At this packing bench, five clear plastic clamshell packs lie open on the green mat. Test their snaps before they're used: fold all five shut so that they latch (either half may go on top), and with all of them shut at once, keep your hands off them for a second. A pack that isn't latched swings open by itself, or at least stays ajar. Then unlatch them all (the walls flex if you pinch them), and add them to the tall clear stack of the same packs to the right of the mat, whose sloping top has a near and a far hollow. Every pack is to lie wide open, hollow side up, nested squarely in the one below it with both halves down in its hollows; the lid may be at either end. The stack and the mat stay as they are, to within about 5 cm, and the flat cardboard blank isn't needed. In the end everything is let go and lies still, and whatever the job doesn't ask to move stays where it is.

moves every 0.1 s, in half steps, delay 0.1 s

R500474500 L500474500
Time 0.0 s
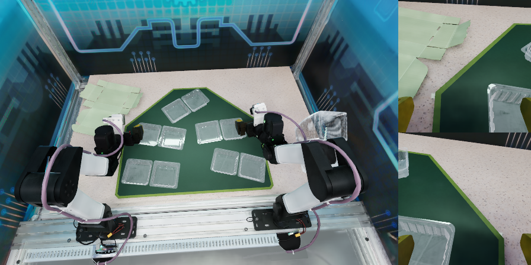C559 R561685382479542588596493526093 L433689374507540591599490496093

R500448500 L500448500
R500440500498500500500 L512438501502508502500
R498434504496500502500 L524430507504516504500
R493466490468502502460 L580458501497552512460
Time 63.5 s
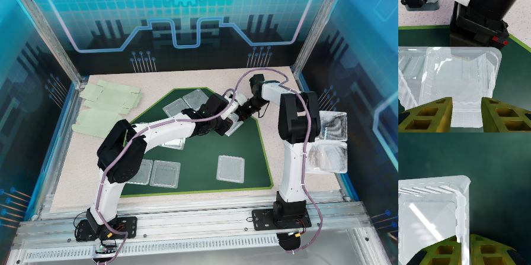C559 R546704394450586507565532569005 L536682375549570552573500431025

R510496501 L491492511
R512496503 L491490511
R510496503 L493490514
R510496503 L493490514
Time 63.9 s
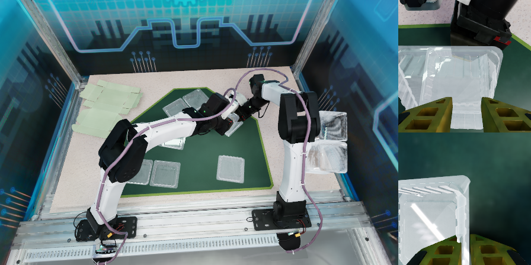C559 R546704393449586506565534568005 L535682375548571551573500432025

R508496504 L493492512
R508496506 L496498504
R506496508
R506496508 L502502496
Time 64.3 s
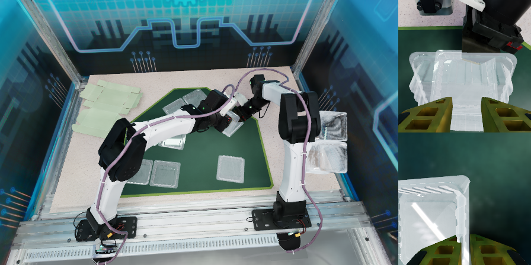C559 R547704393449586505564534569005 L534681377547571552574500433025

R504496508 L504500496
R504496508 L504498498
R504496508 L504498500
R502496508 L502498500
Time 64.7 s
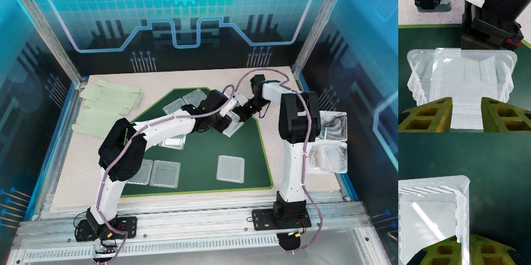C559 R547704392449586505564534568005 L534681376547572551574499432025

R502496508
R500496508
R500496508
R500496506
R500496506
R500496506
R500496506504500500528
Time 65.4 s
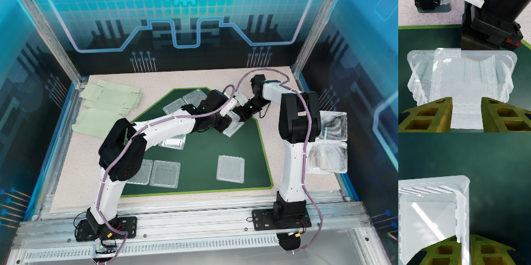C559 R547704393449586505565534568005 L534681377547572551573500432025

R500496506504500500528
R500498506504500500519
R502504504
R504504504
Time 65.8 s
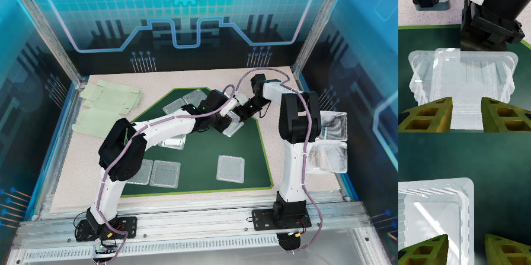C559 R547703392448585505564535568031 L534681377547572551573500432025

R504504504
R502496504
R502488504
R502458504
R502430504
R502428502
R492430496
R489442487497498510500
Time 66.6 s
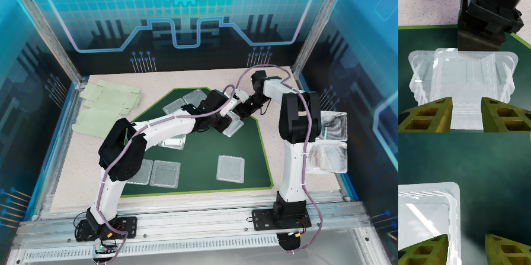C559 R549701395453588508567529569031 L534681377547572551573500432025

R485444485497498510500
R483444489499498512500
R483446489499498512500
R483446489501498512500
